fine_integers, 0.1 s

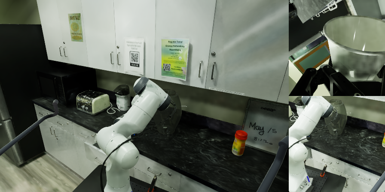R 359 417 39, 5 92 -38, -53 -30 -80, 72. Camera -542 -394 841, 84 40 -36, 43 -90 0
35881,41722,3894,-18862,5715,3169,7156

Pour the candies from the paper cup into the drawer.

36037,41875,4169,-19576,-191,-726,7222
